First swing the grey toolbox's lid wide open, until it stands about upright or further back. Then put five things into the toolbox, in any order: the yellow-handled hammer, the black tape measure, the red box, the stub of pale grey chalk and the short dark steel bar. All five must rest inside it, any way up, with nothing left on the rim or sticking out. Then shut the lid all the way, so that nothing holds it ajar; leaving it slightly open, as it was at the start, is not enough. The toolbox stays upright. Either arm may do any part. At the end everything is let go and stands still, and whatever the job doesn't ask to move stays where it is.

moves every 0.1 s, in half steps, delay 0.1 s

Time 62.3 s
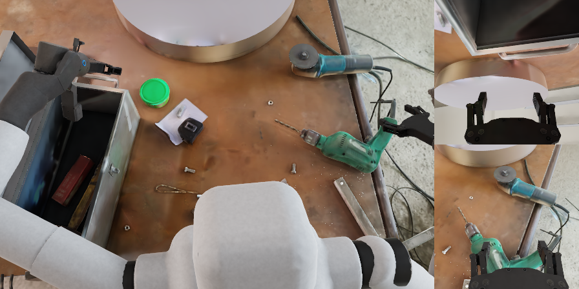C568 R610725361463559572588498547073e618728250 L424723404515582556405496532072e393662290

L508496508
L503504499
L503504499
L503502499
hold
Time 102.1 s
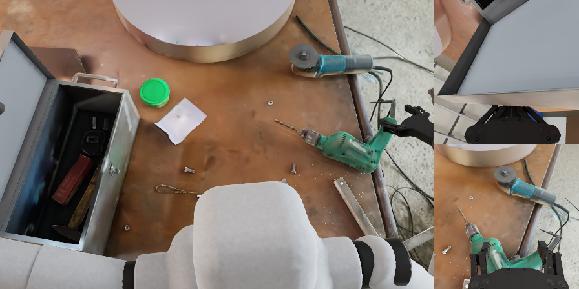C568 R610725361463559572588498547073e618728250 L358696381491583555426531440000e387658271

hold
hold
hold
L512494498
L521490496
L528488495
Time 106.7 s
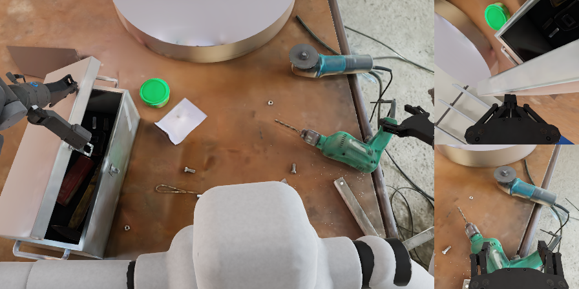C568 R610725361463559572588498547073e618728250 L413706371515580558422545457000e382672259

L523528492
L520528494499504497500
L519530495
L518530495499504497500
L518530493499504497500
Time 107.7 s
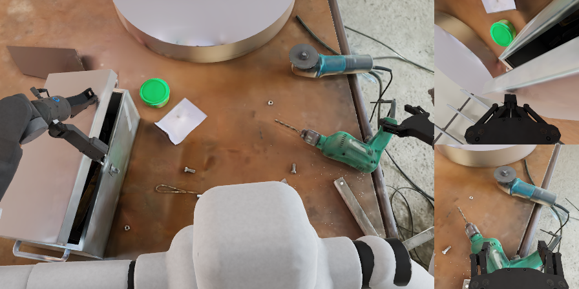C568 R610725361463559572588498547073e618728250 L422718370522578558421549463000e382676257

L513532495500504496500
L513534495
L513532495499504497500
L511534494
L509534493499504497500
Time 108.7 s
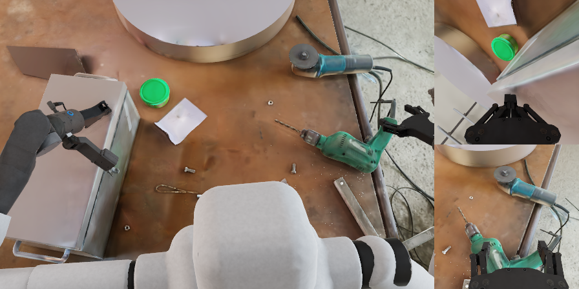C568 R610725361463559572588498547073e618728250 L427731369528576558421553468000e382679255

L502520494
L503520497
L502516496
L501514494
L501492494497500501514
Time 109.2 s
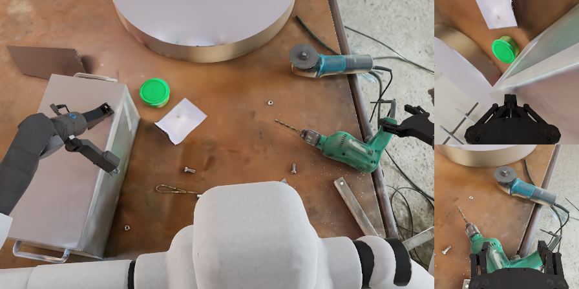C568 R610725361463559572588498547073e618728250 L428733369529575559422554469000e382679255

L501470494497500501511
L502432496499502502540
L499402502502502501536
L497400507504500502540
L497412507504500502533
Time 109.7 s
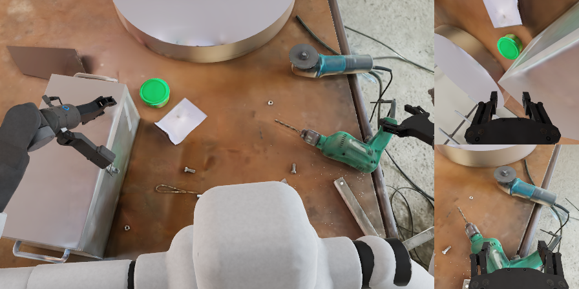C568 R610725361463559572588498547073e618728250 L428717368529577557422553468051e382677256

L498448504502500501521
L498480506502500501509
hold
hold
hold
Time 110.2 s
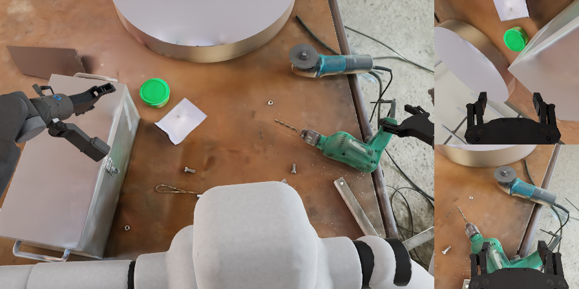C568 R610725361463559572588498547073e618728250 L428711368529577557422553468072e382675257

hold
hold
hold
hold
hold
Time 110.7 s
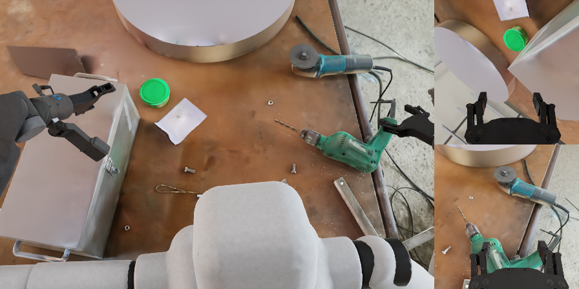C568 R610725361463559572588498547073e618728250 L428711368529577557421553469072e382675257

hold
hold
hold
hold
hold
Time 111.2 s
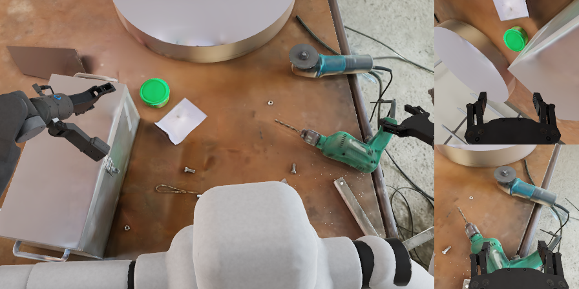C568 R610725361463559572588498547073e618728250 L428711368529577557421553469072e382675257

done
